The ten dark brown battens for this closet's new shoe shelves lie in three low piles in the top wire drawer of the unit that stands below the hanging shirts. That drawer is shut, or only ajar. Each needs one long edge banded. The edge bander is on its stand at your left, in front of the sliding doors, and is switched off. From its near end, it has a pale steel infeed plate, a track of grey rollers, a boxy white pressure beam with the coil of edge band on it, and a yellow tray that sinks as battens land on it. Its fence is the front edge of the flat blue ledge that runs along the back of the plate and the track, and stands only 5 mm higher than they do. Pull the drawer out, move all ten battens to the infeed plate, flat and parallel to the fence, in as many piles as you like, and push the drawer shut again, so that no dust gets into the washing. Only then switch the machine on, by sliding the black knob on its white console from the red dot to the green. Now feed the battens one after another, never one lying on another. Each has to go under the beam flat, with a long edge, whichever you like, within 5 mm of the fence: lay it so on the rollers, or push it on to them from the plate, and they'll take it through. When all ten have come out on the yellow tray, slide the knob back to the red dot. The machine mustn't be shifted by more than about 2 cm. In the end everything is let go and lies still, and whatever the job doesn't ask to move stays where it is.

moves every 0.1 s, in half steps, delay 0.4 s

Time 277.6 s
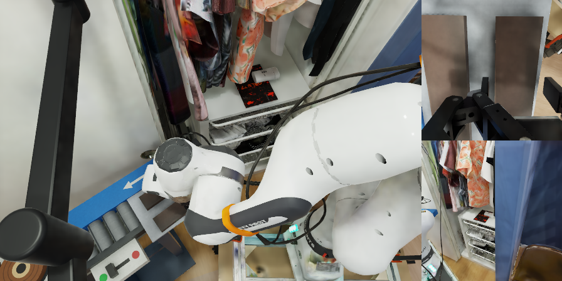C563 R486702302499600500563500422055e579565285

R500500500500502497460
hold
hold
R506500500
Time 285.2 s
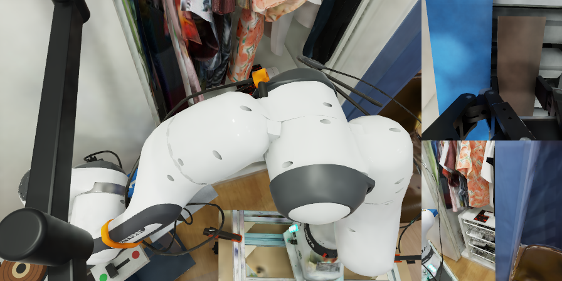C563 R428702287499600499562500421045e535582294

R503496500
R501498499
hold
hold
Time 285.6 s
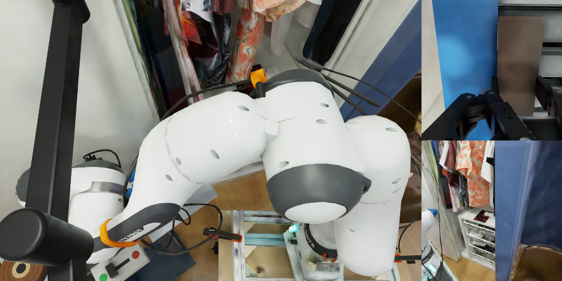C563 R427702288499600500561500420045e535583294

hold
hold
hold
R501500499500500500523
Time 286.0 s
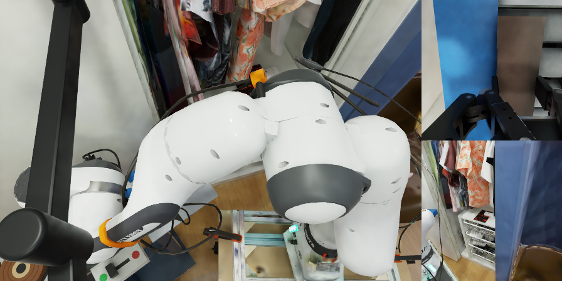C563 R427702288500600500561500421045e535583294

R501500499500500500523
R501500499500500500523
R501500499500500500516
R503502500500500500507
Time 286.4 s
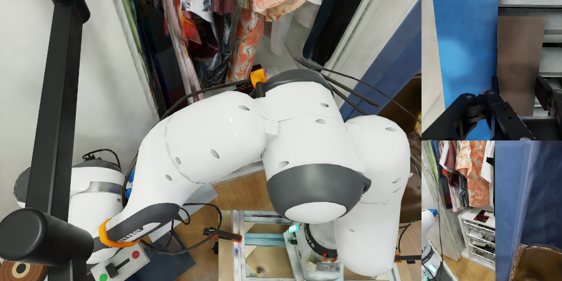C563 R427702288500600500561500421045e535583294

hold
hold
hold
hold
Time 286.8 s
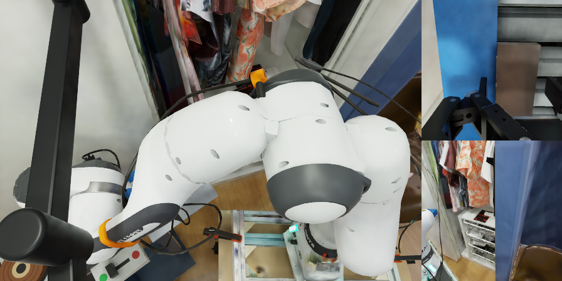C563 R427702288500600500561500421068e535583294

hold
hold
hold
hold
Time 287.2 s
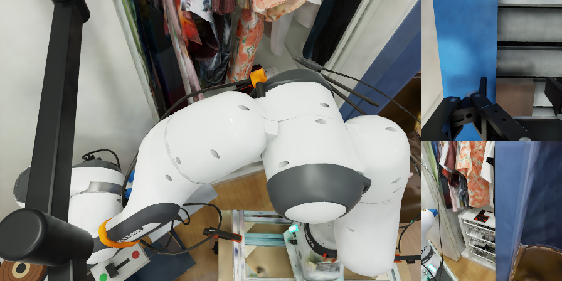C563 R427702288500600500561500421068e535583294

hold
R504478498
R506454497
R529448513
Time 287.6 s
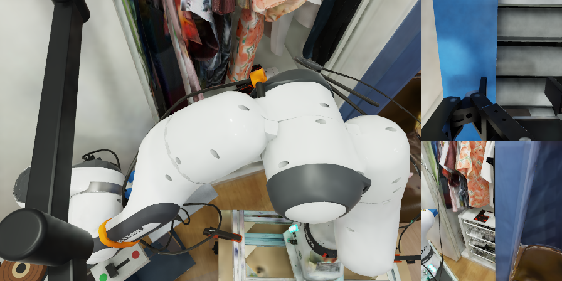C563 R427702288500600500561500421068e535583294

R554446528
R569454537
R587470545
R595482544
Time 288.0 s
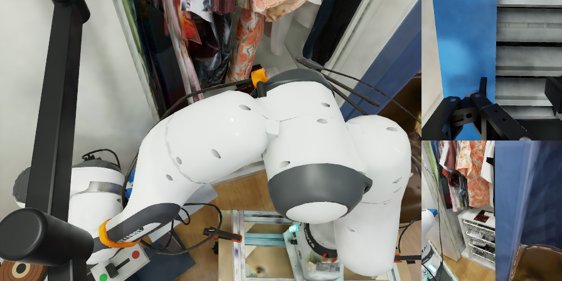C563 R428699288500600501561501421068e536581294

R598490544
R595494544494498503500
R592496544496498504500
R590496547496498507500
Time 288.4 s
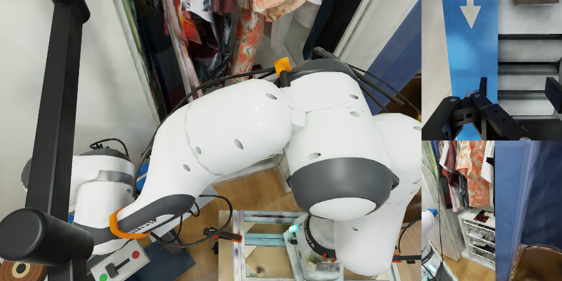C563 R437695295501600502559501419068e543577294

R588496549496496507500
R588496549496496507500
R587496547496496507500
R562492533496496507500
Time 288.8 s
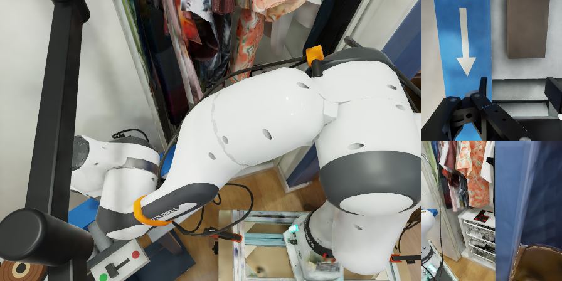C563 R448696302503600502559499419068e551573294

R555492529498496509500
R548492525498496509500
R546494524498496509500
R536492520496496507500
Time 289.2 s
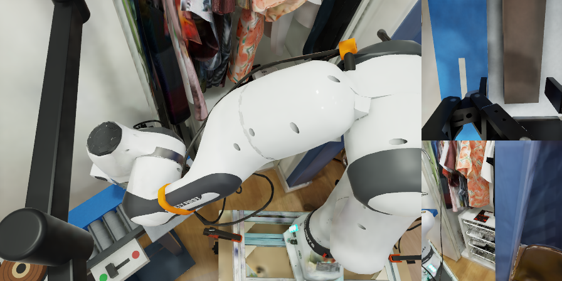C563 R461698310504600501559499419068e559569293

R530492517496498507500
R525490515496498507500
R520492513498496509500
R519492512498496509500
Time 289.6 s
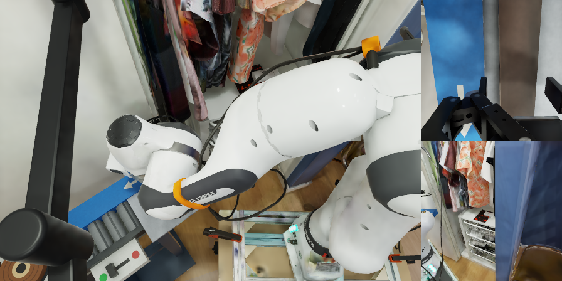C563 R468698314504600502559499419068e564568292

R516492512498496509500
R516492512498496509500
R515492511496498507500
R510492509496498507500
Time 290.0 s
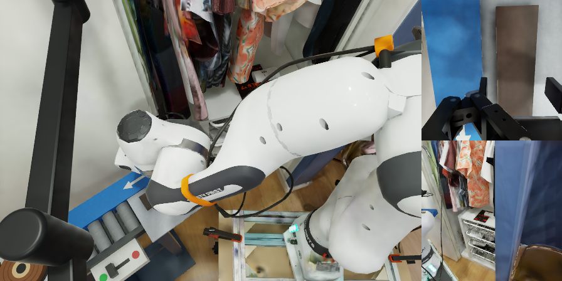C563 R472698316504600502559499419068e566567292

R506490505496496507500
R502490504498496509500
R499490501498496509500
R499492501498496509500
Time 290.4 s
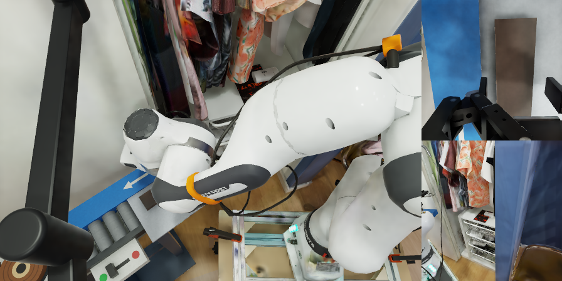C563 R475698318504600502558499419068e568567291

R499492501496496507500
R497492500496498507500
R499492501496498507500
R500494500
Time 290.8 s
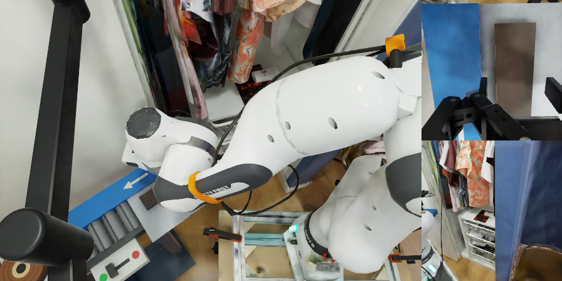C563 R475698318503600502559499419068e569566291

R500496497
R500498497
R498500496
R497502497
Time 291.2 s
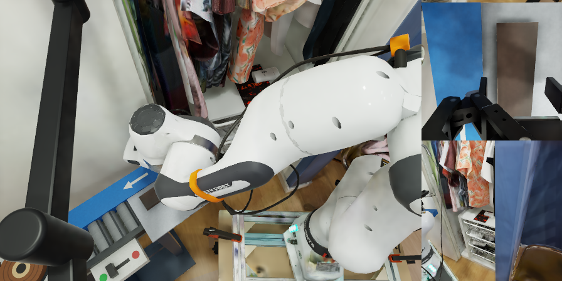C563 R475698319501600500559500420068e570566291

hold
hold
hold
hold
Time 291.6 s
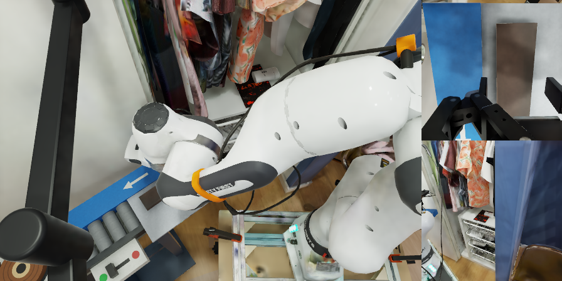C563 R475697319500600500560500420068e571566291

hold
hold
hold
R493522496501498499500
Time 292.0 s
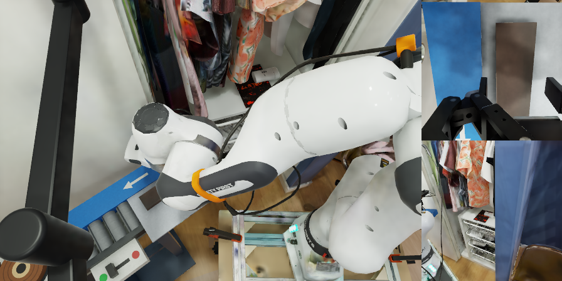C563 R475697318500600500560500420068e571566291

R490536493501496499500
R490538493
R494530497
R496516502
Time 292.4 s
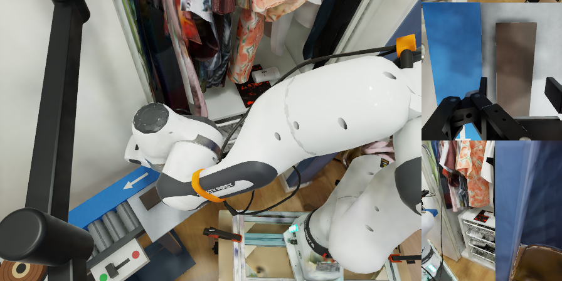C563 R475697318500600500560500420068e571566291

R497506503
R496500504
R497498506
R497498506
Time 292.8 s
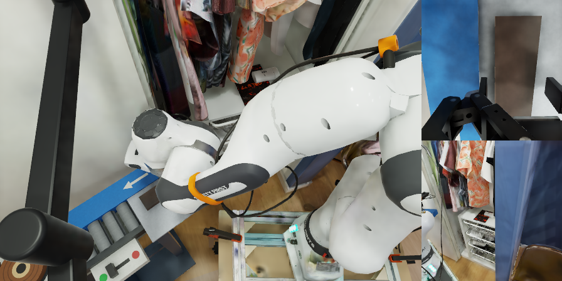C563 R474702317500600499561499421068e567567292

R496498504503498500460
R497498503503500500460
R497498503500500500460
R497498500500502500460
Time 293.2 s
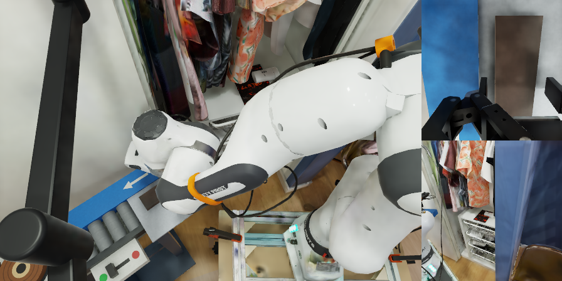C563 R474702317500600499561499421068e567567292

R497498500500502500460
R497498500500502500460
R497498500500502500460
hold
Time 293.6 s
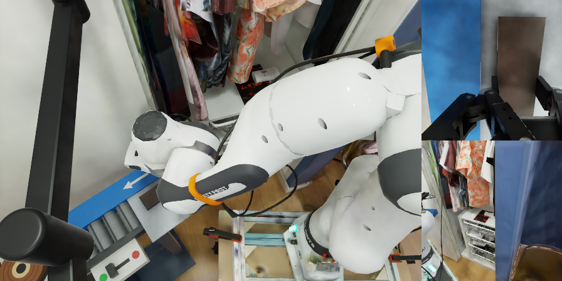C563 R474702317500600500562500422045e567567292

hold
hold
hold
hold
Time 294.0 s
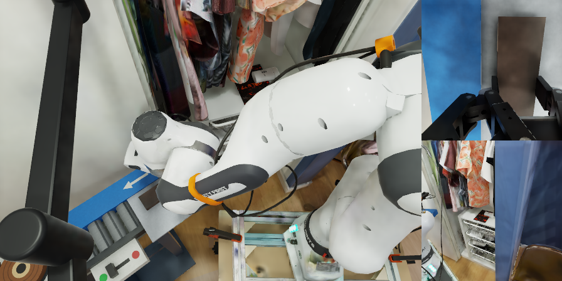C563 R474702317500600500562500421045e567567292

hold
hold
hold
R503486500
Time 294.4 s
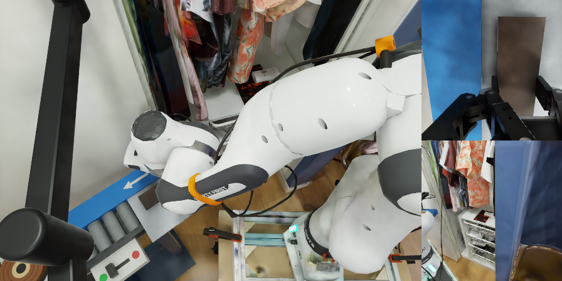C563 R474702317500600500561500421045e567567292

R503470500
R503456500
R506444500
R508452497
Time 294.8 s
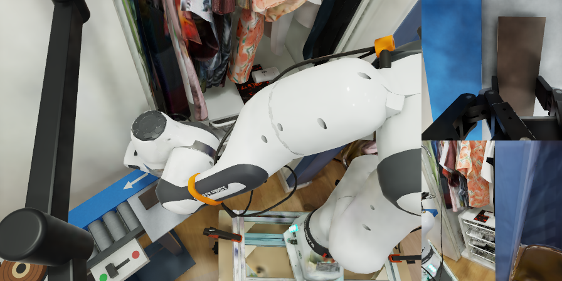C563 R474702317500600500561500421045e567567292

R511466494
R512480492
R512488492
R512492492
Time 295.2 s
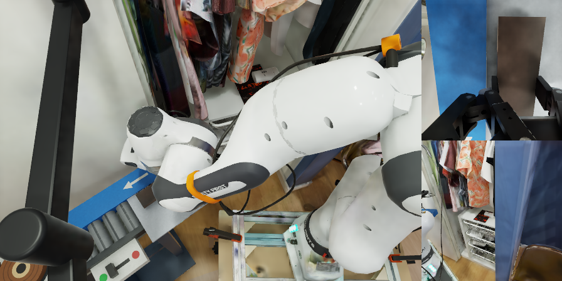C563 R472698318500600501561501421045e568567292

R512492492
R511492494
R508492494
R507496495
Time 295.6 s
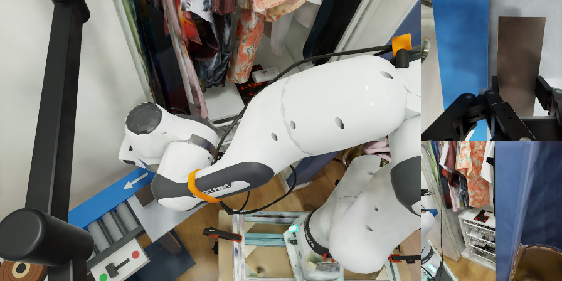C563 R473695318500600501561501421045e570566291

R507500495
R506502497
R503504497
hold
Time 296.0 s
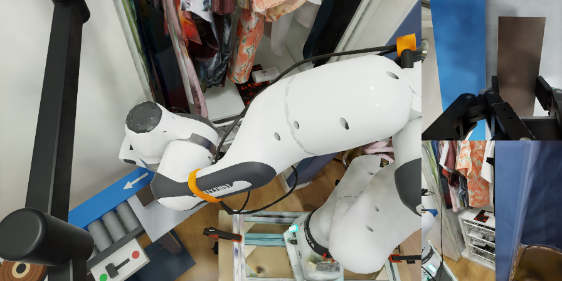C563 R473694318500600501561500420045e571566290

hold
hold
hold
hold
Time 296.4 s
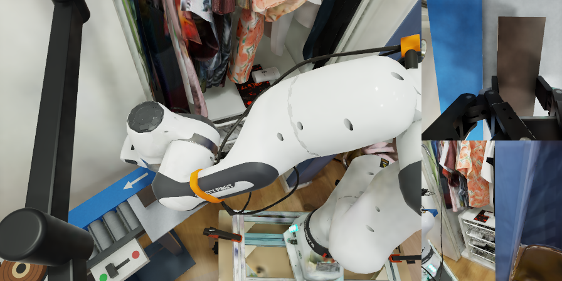C563 R474694318500600500561500421045e572566290

hold
hold
hold
hold
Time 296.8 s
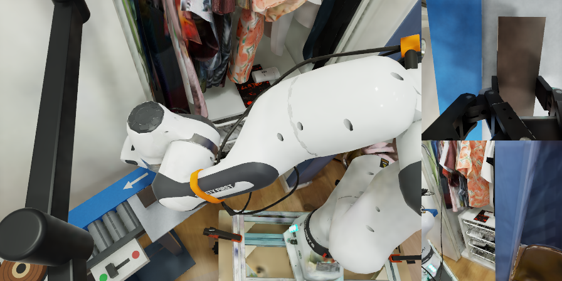C563 R474694317500600500561500421045e572566290

R478500488
R456500473
R435500459
R414502448
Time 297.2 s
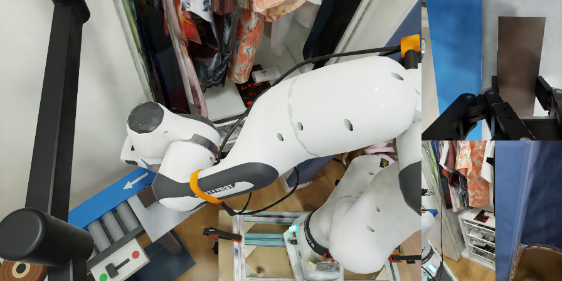C563 R474694317500600500561500421045e572566290

R407506447
R403510449500506497490
R403512452500506494490
R408512456501506493490
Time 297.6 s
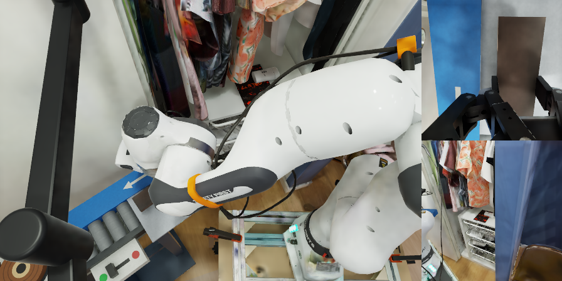C563 R470693313499600500563501422045e570566290

R409512457502506491490
R408510459504506493490
R409510457504506493490
R409510457504508493490
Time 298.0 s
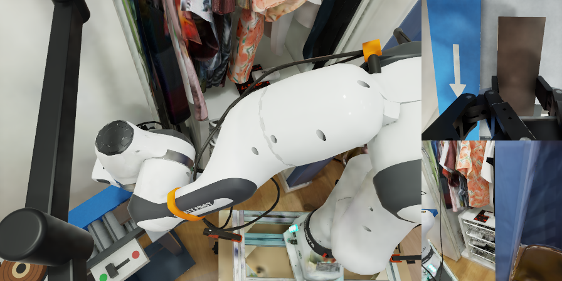C563 R456693303497600499563501422045e561569291

R408510456504508493490
R412510460504506493490
R431510475504506493490
R441518481504506493490
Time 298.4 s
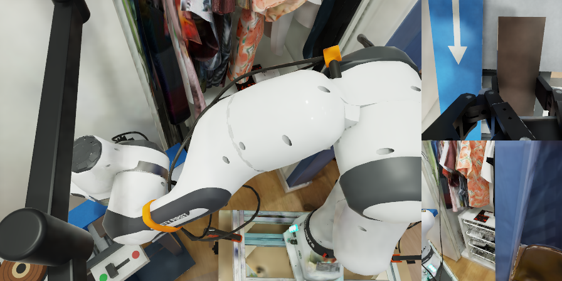C563 R445693295497600498563501422045e552572292

R449524488505506494490
R453526489505506494490
R463524493505506494490
R473526500505506494490
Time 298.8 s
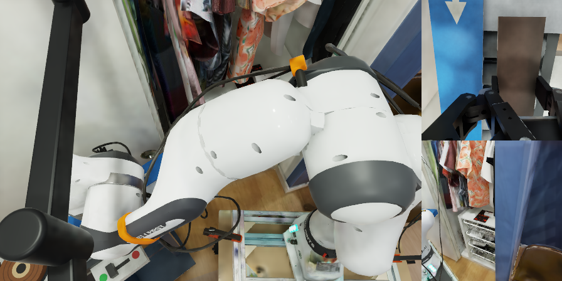C563 R435694288498600498563500422045e544576293

R482528505505506494490
R486528509505506494490
R489528509504506496490
R489522509506506497490
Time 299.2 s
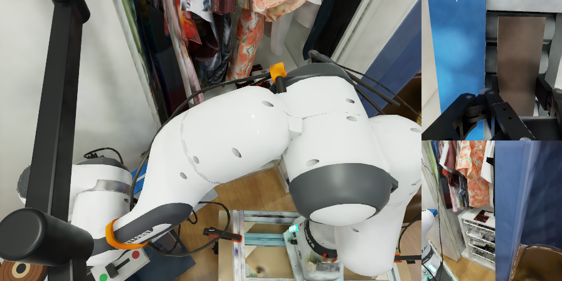C563 R430696286498600498563500422045e540579293

R485520513506506497490
R480518519504506498490
R478516521504506498490
R480514519506506500490
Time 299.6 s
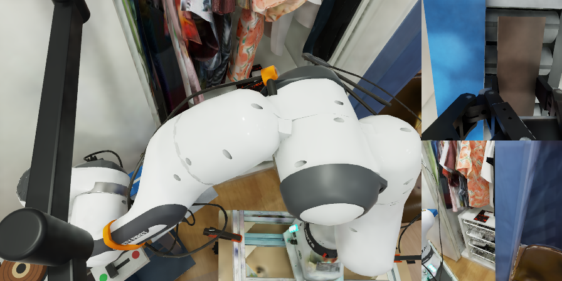C563 R430699285499600498562499422045e538580293

R482512519506506500490
R485512516506504500490
R485510516506506500490
R485510516506506500490
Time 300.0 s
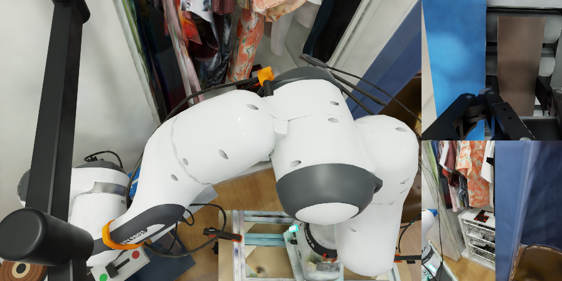C563 R430700286500600498562498422045e537581293

R486510512504504498490
R490508507
R496504504
hold
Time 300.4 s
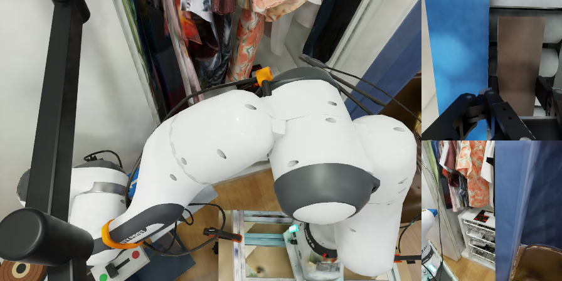C563 R429701287499600499561500421045e536582294

R503496500
R504494501
R504496501
R503496500
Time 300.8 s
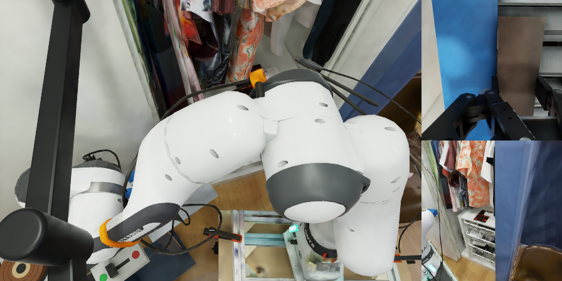C563 R427702288499600500560500420045e534583294

R503496500
R503498500
hold
hold
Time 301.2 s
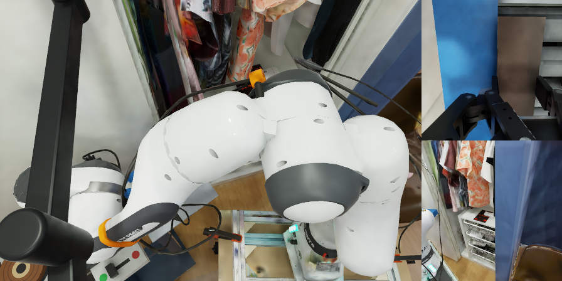C563 R427702288500600500560500420045e534583294

hold
hold
hold
hold
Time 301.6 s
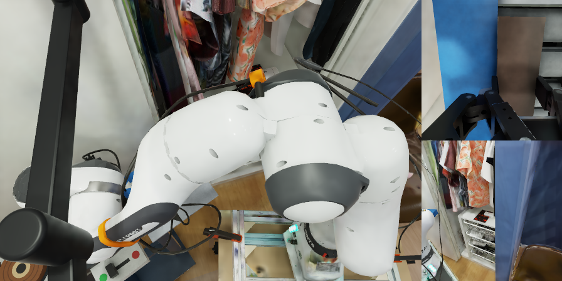C563 R427702288500600500560500420045e534583294

hold
hold
R503498500500500500523
R503498500500500500523
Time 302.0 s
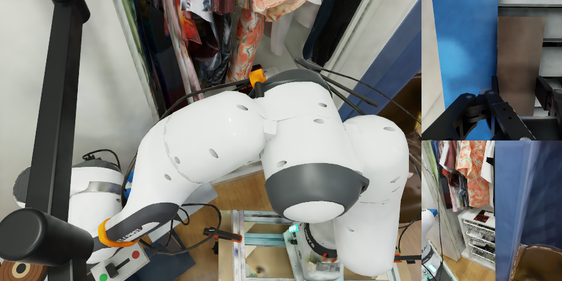C563 R427702288500600500560500420045e534583294

R503498500500500500523
R503498500500500500516
R504502498500500500507
R504504498
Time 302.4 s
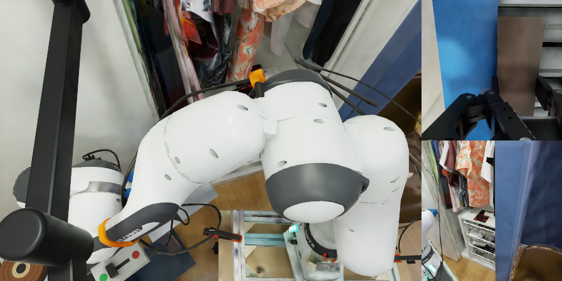C563 R427702288500600500560500420049e534583294

R504504498
R504504498
R504504498
R504504498
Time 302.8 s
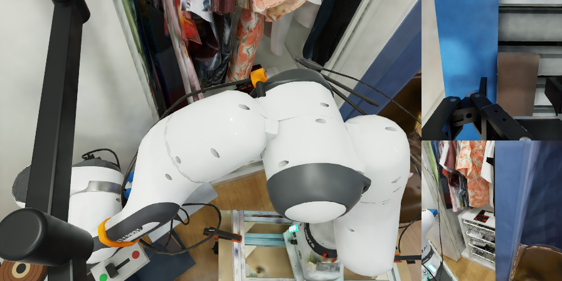C563 R427701288500600500560500420068e535583294

hold
hold
hold
hold
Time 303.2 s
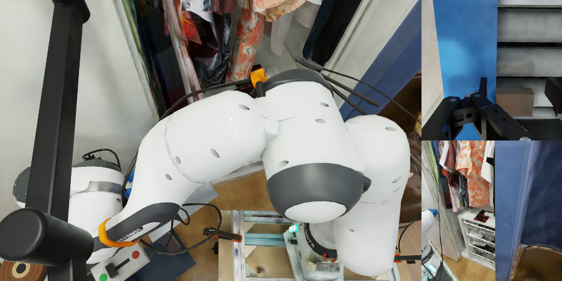C563 R428702288500600500560500420068e535583294

R498476496
R500452494
R506440476
R517434455
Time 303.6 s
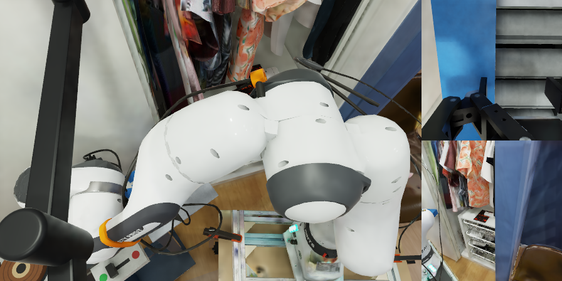C563 R428702288501600500560500420068e535582294

R518454430499502499460
R519476411497502497460
R519496403497502497460
R516506400498502496460
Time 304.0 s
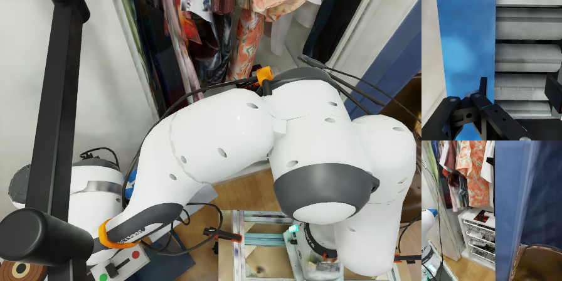C563 R427695286499600501561502421068e537581293

R513508403498502496460
R509508410498502496465
R505508439498502496474
R502514450500502497484
